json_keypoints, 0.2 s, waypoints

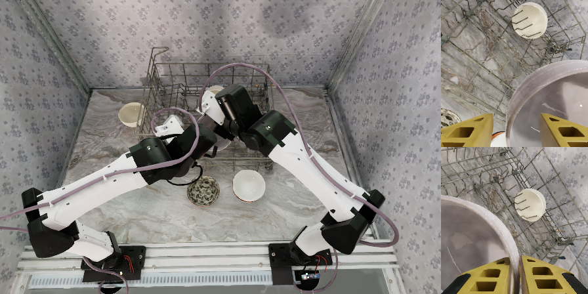R 330 -60 325, 72 29 -63, 66 -56 50, 7. L 273 16 285, 75 -16 -64, 37 -70 61, 34. Camera -119 -48 902, 51 0 -86, -2 -100 -1
{"right": {"points": [243.8, -94.6, 401.2, 321.1, -52.3, 318.6, 339.1, -67.4, 332.1]}, "left": {"points": [182.9, 35.1, 361.6, 282.9, -3.1, 301.1, 262.8, 34.8, 268.1]}}

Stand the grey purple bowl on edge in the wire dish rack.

{"right": {"points": [244.7, -93.5, 410.4, 328.0, -48.6, 336.0, 340.8, -60.5, 345.7]}, "left": {"points": [177.1, 36.3, 366.9, 277.5, -1.7, 306.9, 256.5, 35.2, 272.9]}}
